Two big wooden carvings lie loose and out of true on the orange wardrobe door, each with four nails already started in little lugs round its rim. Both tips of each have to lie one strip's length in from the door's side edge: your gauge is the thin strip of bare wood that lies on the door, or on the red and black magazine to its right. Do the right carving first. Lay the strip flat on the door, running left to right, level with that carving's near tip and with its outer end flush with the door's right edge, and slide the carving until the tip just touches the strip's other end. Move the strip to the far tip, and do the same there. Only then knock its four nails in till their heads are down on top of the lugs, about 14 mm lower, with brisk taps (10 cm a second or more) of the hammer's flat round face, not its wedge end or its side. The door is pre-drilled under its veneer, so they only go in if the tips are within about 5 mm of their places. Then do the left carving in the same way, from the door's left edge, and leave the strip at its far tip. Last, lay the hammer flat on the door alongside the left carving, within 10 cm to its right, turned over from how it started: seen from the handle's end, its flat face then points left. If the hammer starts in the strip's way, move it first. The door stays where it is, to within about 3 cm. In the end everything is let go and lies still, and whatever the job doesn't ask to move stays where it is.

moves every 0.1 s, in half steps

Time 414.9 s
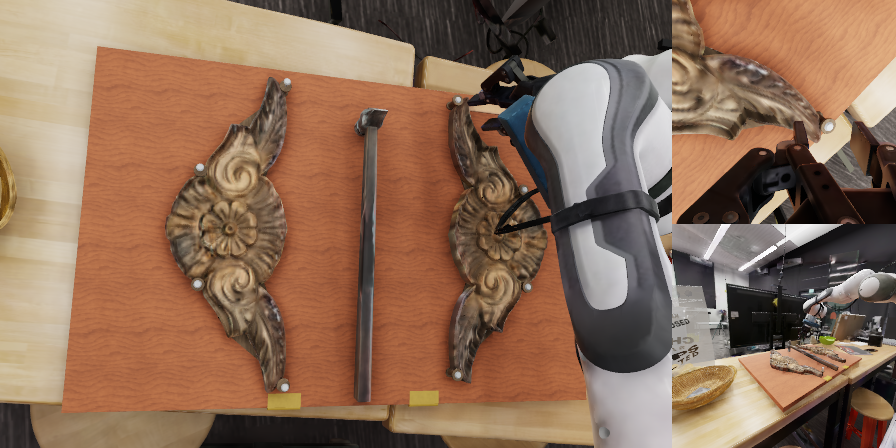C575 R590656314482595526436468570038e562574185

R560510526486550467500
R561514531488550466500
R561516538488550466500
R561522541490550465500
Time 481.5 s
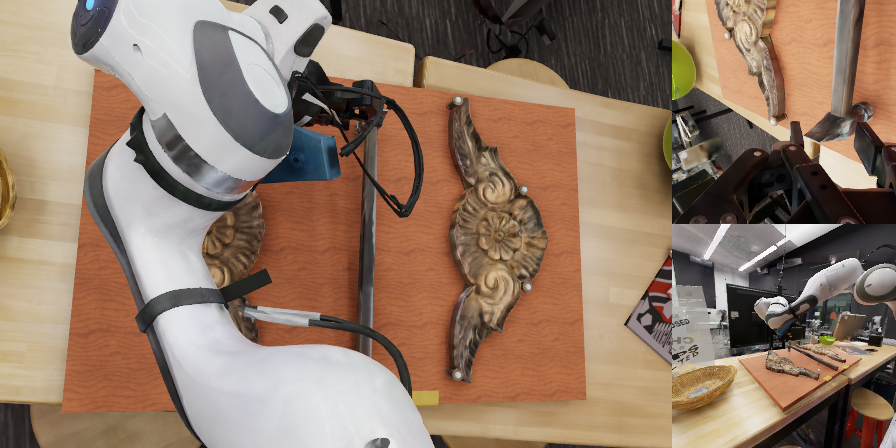C575 R544647303575566506434574509044e531579188

hold
hold
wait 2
R501526486
R506548472500500500500
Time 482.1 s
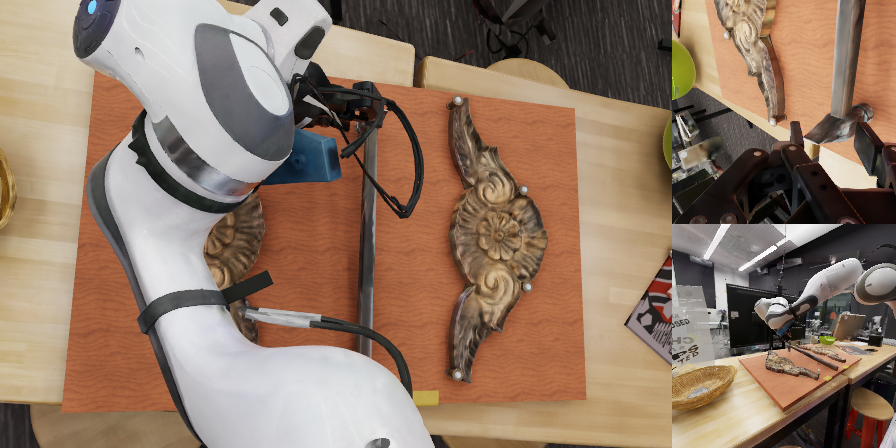C575 R544648303575566506434574509044e531579187

R506554467
R514554466501498502500
R516546472
R518538475
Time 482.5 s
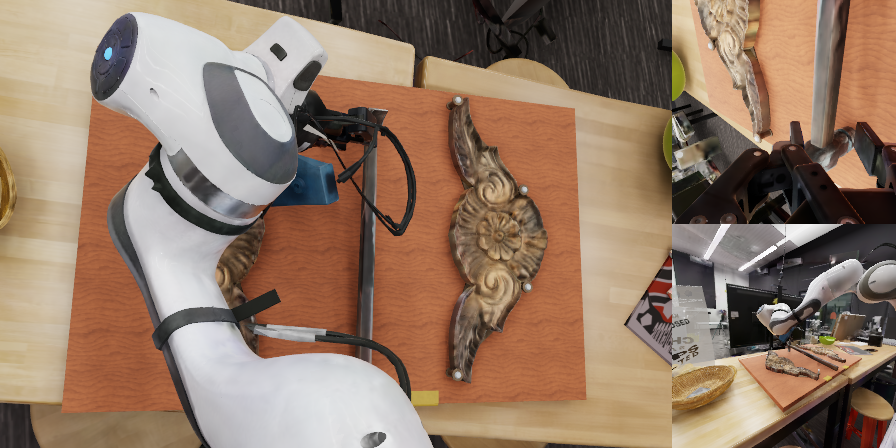C575 R545656300575566507434574508044e532578186

R518528481
R518522488
R519516495
R519514498
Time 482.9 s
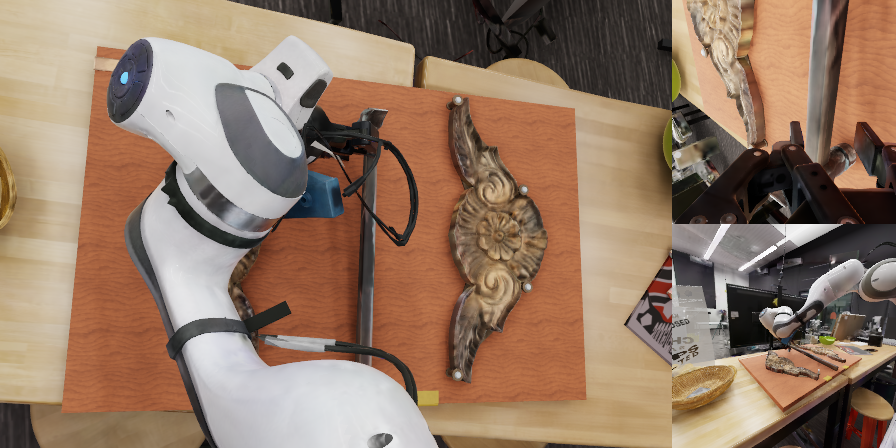C575 R548661297575566507433574507044e533576185

R520512499
R520512502
R520512502
R518510503
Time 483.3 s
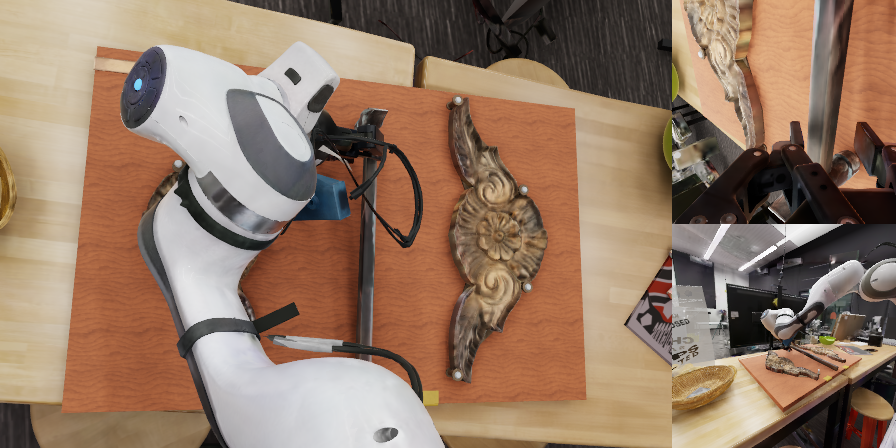C575 R550663297575566507433574507044e533576185

R513506503
R510502502
R505500503
R505498503
R505498503
R505498503
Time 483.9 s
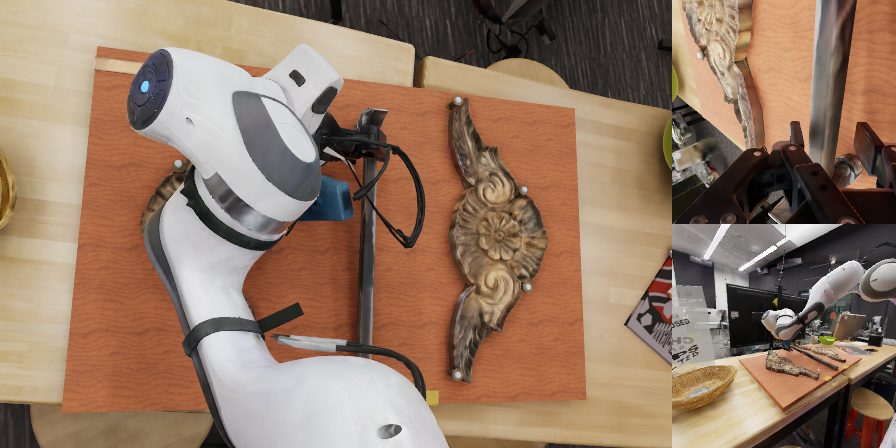C575 R551663297574566507433574508044e534576185

R504500502
hold
hold
hold
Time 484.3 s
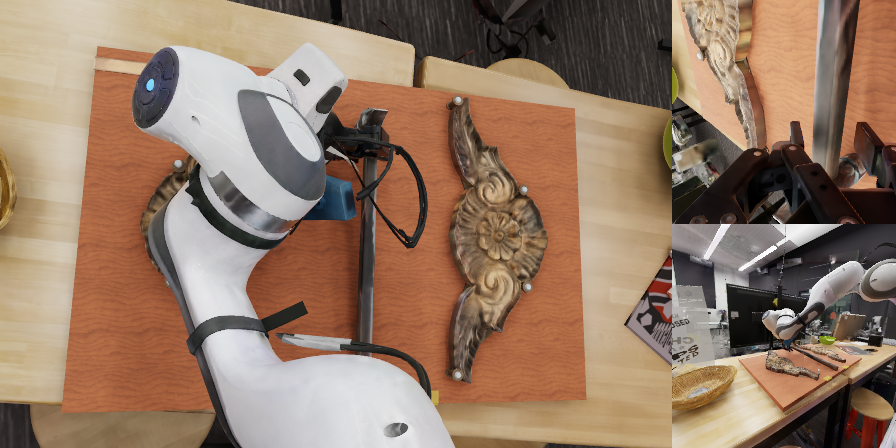C575 R552663297574567507433574509044e534576185

hold
hold
hold
hold
hold
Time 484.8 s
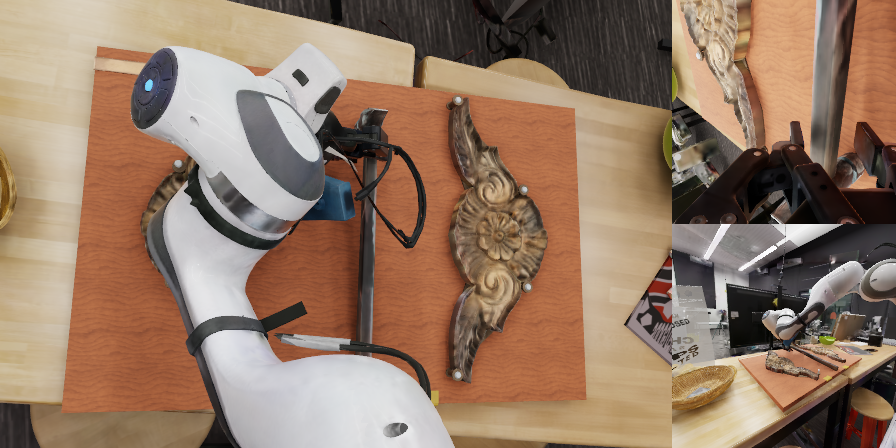C575 R551663297574567508433574509044e534576185

R500498500499500498460
R500498500499500498460
R500498500499500498460
R500500500499500498469
